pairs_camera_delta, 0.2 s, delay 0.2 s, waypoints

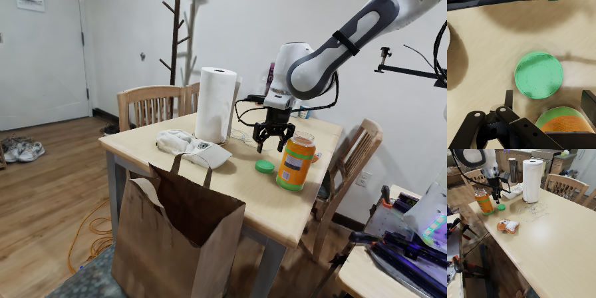R 161 7 801, -13 89 43, 95 -2 32, 76. Camera 390, 16 -89 -42

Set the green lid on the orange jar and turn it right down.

position x=-4 y=+15 z=+10 rotation rx=-0.2 ry=-0.4 rz=+0.8 grip=+12
